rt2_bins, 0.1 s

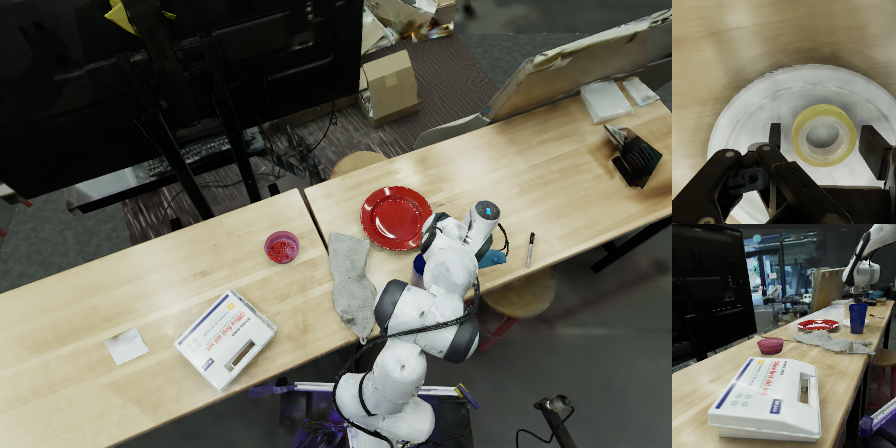R 485 -295 25, 0 -1 -100, -21 98 -1, 61. Camera -83 109 1422, 45 1 -90, 0 -100 -1

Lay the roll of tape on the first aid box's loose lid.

0 128 128 128 128 128 128 196
